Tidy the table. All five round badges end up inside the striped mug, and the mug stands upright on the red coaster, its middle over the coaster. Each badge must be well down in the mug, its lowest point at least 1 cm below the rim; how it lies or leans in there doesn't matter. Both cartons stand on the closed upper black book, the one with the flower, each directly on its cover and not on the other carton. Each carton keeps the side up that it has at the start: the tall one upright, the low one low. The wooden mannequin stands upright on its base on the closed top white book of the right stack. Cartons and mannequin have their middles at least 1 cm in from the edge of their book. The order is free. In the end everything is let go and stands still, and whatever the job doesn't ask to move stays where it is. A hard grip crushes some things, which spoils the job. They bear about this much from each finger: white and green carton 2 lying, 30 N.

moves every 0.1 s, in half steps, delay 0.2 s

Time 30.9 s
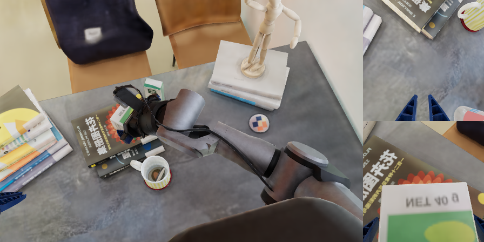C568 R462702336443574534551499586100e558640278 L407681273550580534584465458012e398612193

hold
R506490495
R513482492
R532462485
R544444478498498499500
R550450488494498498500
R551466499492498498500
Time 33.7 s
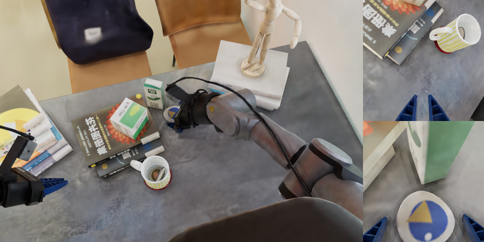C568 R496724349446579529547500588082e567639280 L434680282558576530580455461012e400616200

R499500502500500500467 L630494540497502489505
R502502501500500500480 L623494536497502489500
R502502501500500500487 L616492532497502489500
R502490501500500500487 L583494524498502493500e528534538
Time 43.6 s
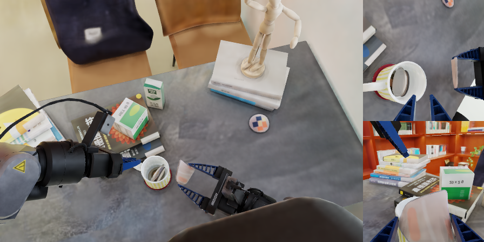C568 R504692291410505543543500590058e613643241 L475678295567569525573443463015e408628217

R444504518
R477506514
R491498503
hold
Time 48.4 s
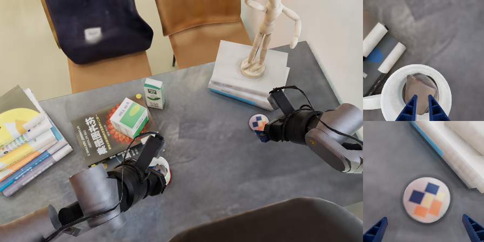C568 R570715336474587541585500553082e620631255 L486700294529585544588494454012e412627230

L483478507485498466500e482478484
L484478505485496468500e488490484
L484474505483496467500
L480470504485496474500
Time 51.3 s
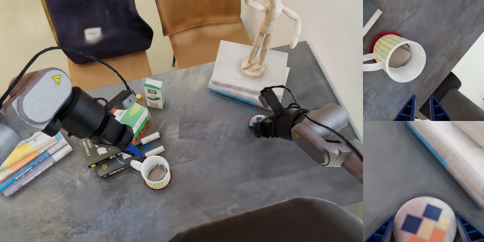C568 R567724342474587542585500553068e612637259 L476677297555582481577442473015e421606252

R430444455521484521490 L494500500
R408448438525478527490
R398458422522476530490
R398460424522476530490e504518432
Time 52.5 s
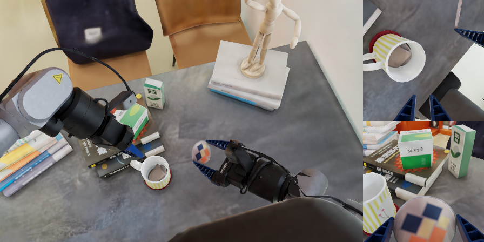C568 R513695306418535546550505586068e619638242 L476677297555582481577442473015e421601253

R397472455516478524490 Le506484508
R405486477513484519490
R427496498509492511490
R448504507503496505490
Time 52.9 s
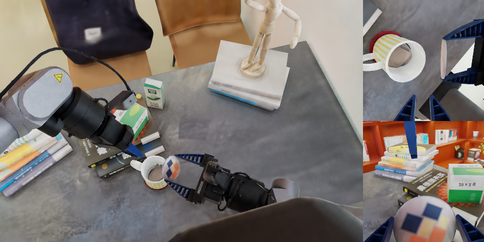C568 R493689294407514535535501594068e611642250 L476677297555582482577442473015e421599254

R474500511
R488494505
R497496501
hold
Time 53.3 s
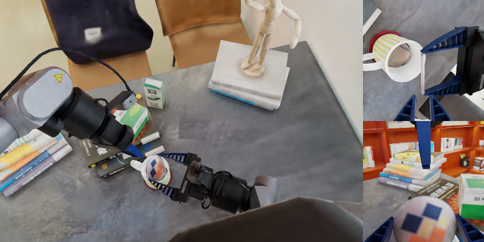C568 R485690295406511532533500595068e604646254 L476677297555582481577442473015e421599254

R497496501
R497496501
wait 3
R499498502500500500509 L511518493
L523536486
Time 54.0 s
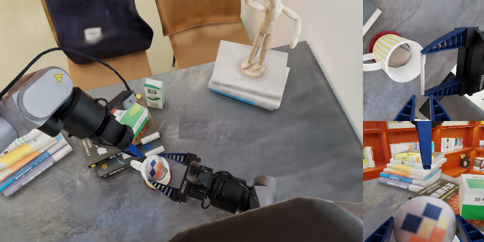C568 R484690295406510532533500595068e604646254 L476677297555582481577442473015e421599254

L529548480497502501495
L533550481497502501495
L520530489498500499495
L506510494498500499495
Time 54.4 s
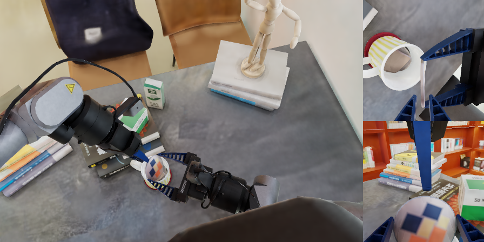C568 R484690295406510532532500595068e604646254 L480684296554582482577443473012e422602254

L503502499500500500495
L503502499500500500495
hold
hold
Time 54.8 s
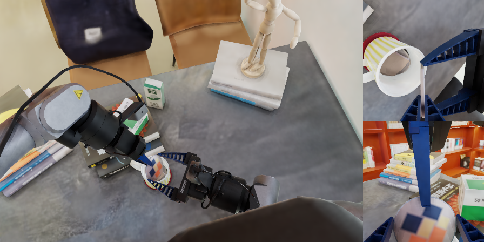C568 R484690295406510532532500595068e604646254 L482686295554582481577443473004e422603254

R500500500500500500517
R500500500500500500517 L503500499500500500509
R516498495500500500511 L500506500502500507500
R533498489 L499510502504500514500
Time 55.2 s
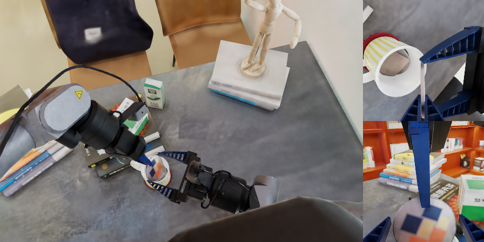C568 R484690295406510532532500595079e604645254 L482686294554582481577443473004e423603255

R573498474 L498522506509502526500
R601494458 L498532508514502536500
R620494445 L503536505510504528500
R622490437 L502536501505504516500
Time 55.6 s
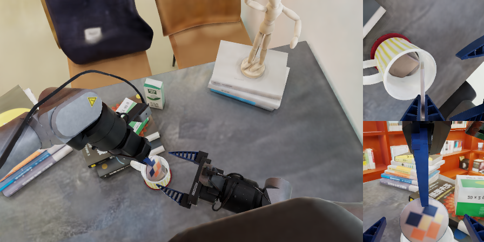C568 R494687292406509533533499594085e611641252 L482690295543589486585455472004e424601256

R620492437 L497540501502500507500
R613492439 L498538499
R581494454 L498524499499500502514
R552500468 L498508499499500502507
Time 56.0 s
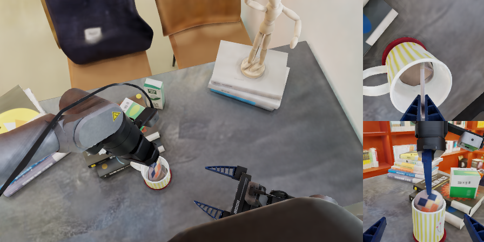C568 R518684282406509533533499594085e625627247 L482698296533594489588465469004e428600259

R522500484
R509504490
R502502494 L497484503
R501502496 L497466503
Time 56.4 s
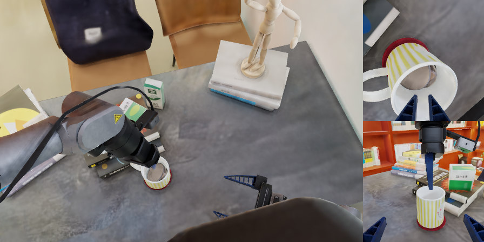C568 R526683277406510533533499594085e630621245 L482700296533594488589465470012e428601259

R501502496 L497444516508500500500
R501502496 L497432530513500500500e478466489
R501502496 L496442566525500501500e486478491
L497458591533498502500
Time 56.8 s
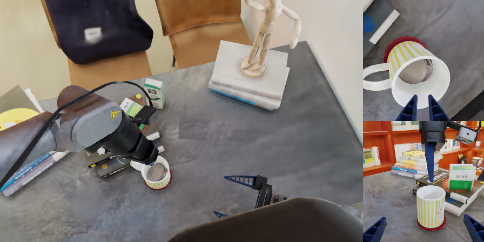C568 R526683277406510533533499595085e630621245 L482694296532594489589466469012e427598258

L500472613541496502524
L498480629547496502524
L500484630547496502538
L498486627545496503526
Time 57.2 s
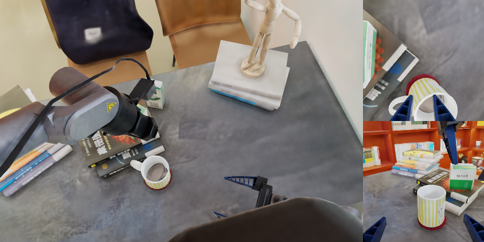C568 R527683276406510532533500595085e630621245 L481684318531594516590477463027e426595258

L499486625545496503536e524532512
L499488625545496503525e527542513
L502504595535496501514
L503516570527498502500
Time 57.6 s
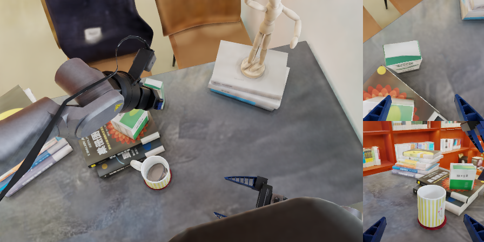C568 R527683276406510532533500595085e630621245 L480681345527583548592493460073e430598260

L501530538514500502500
L500536515
L499524504
L500510500
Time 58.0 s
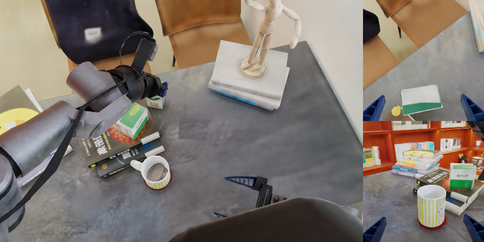C568 R527683276406510532533500595085e630621245 L481684358526575561592500461081e435604262

hold
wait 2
L500516500500498500500
L497532501
L497560503500496500500
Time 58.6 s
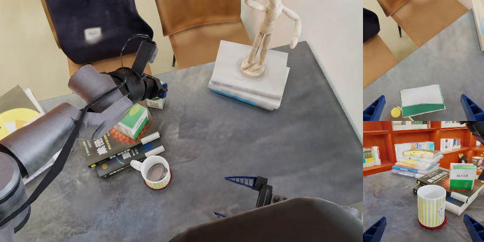C568 R527683276406510532533500595085e630621245 L481687358526575561592500461081e437607262

L498578508
L501564503
L502538501
L501512504501498498460
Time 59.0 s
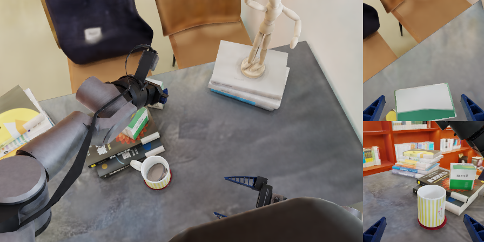C568 R527683276406510532533500595085e630621245 L480699359525575562593501463081e443614263

L502504501500498500460
L499498502500500500471
L499498502500502500482
L499498502500498500483
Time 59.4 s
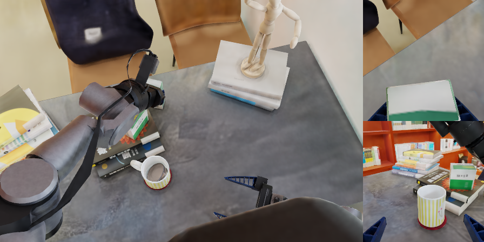C568 R527683276406510532533500595085e630621245 L480702359524575562593500464057e445617262

L502498501500498500483
hold
hold
hold
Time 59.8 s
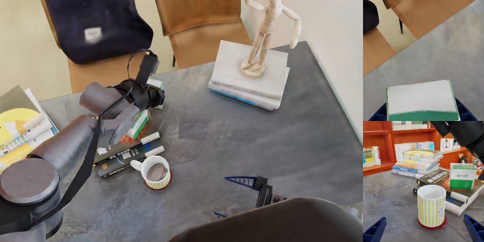C568 R527683276406510532533500595085e630621245 L480702360524575562593500464056e446617262

hold
L500482506
L501468511
L502424513503506499490
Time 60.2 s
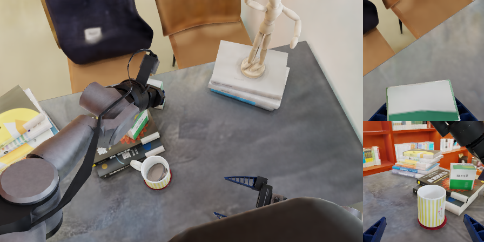C568 R527683276406510532533500595085e630621245 L481702359524575562593500464056e445616262

L501394511503510499490
L487378500503514499490
L476382482503516499490
L451398455500516500490
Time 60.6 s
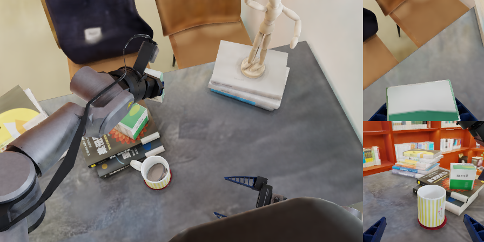C568 R527683276406510532533500595085e630621245 L481687360528575560591499459056e438608262

L435408438500518500490e403460443
L421436425499518502490e403478428
L417456418500516500490
L411486410498514499490
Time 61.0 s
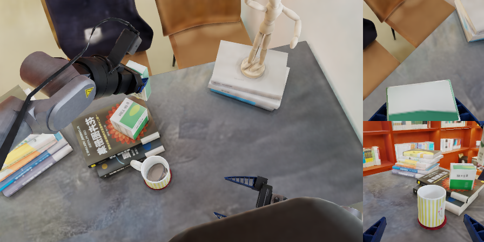C568 R527683276406510532533500595085e630621245 L471667350535575556585500447056e421597254

L406504410498512499490
L412530418498510499490
L417546430498508499490
L435568455501504498490
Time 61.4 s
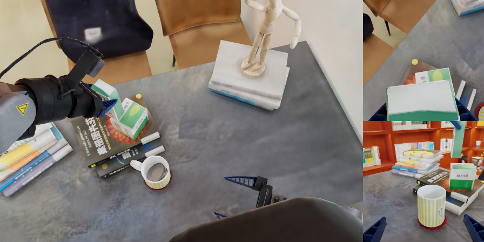C568 R527683276406510532533500595085e630621245 L453665332541576551578500437056e406596238

L446584473501500498490e494560471
L468588488e506568487
L486586498501500496490
L497556501
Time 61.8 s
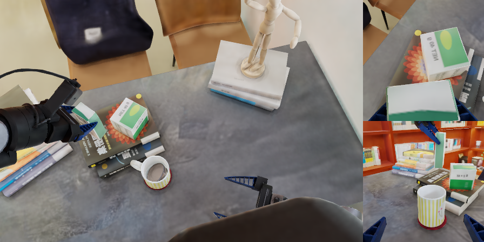C568 R527683276406510532533500595085e630621245 L440679324543575550575501434056e402603229

L498532499
L499510504
L501502503
L501498503500498500526
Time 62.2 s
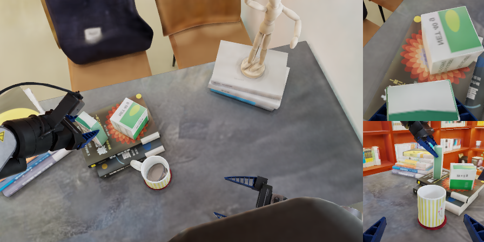C568 R527683276406510532533500595085e630621245 L439690323544575550575500433056e404611229

L501498503500498500526
L500498500500500500519
L497502497
hold
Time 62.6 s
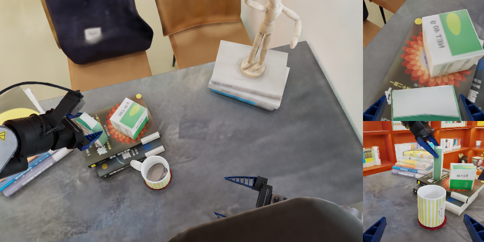C568 R527683276406510532533500595085e630621245 L439689324544574550575500434079e404612229

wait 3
L491486489
L482470478
L467440465
L459422456
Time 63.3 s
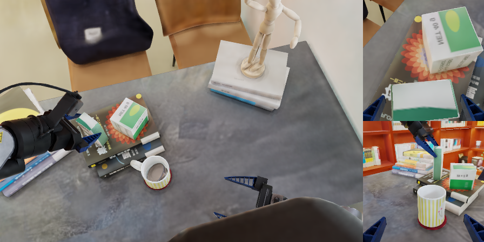C568 R527683276406510532533500595085e630621245 L438688322544575550575500434080e403610227

L466428468
L483442480
L499468491
L499486502
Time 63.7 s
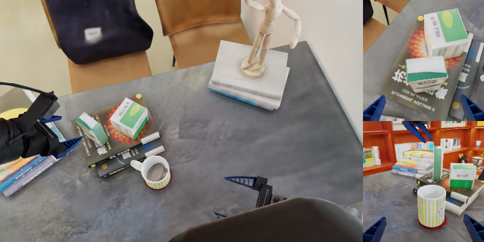C568 R527683276406510532533500595085e630621245 L431675315544575550575499434080e398601219

L503498503
L504498501
L504498501
L504498501
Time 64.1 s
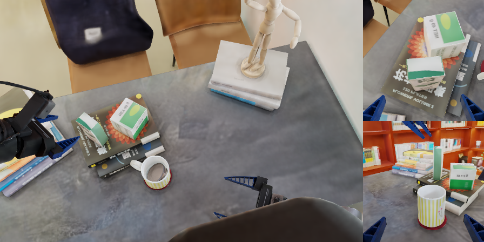C568 R527683276406510532533500595085e630621245 L430672314544575550576500434080e398599218

hold
hold
hold
hold
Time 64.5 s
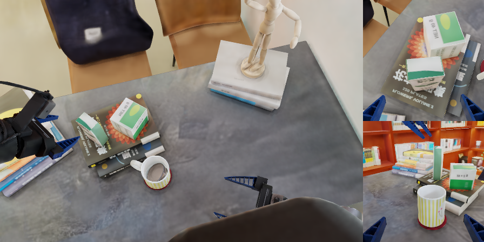C568 R527683276406510532533500595085e630621245 L430672314544575550575500434080e398599218

hold
hold
hold
hold
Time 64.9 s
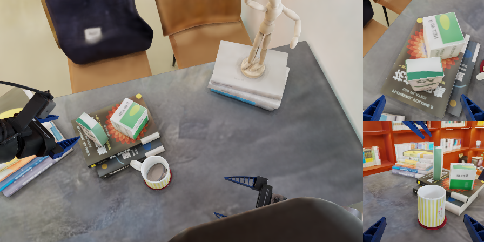C568 R527683276406510532533500595085e630621245 L431672314544575550575500434080e398599218

hold
hold
hold
hold
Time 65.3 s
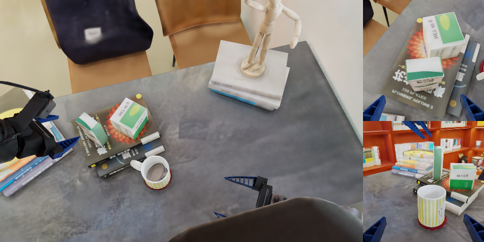C568 R527683276406510532533500595085e630621245 L431672314544575550575500434080e398599218

done
